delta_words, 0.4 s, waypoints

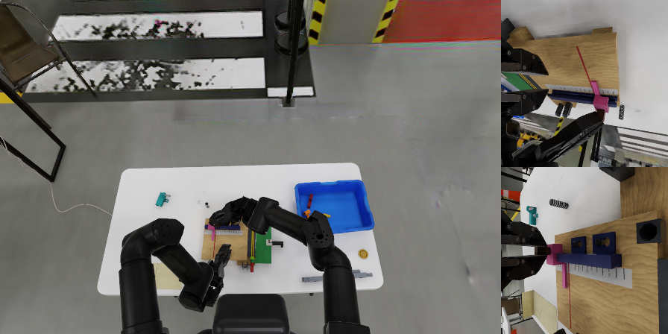R -191 1250 438, -70 71 0, -5 -5 -100, 13. L -123 1260 323, 28 56 78, -4 -81 59, 22. Camera 1339, -2 87 49, 100 2 0

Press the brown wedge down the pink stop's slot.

R right 3 up 6 tipaway 0 close 13 L right 0 tipaway 0 open 1
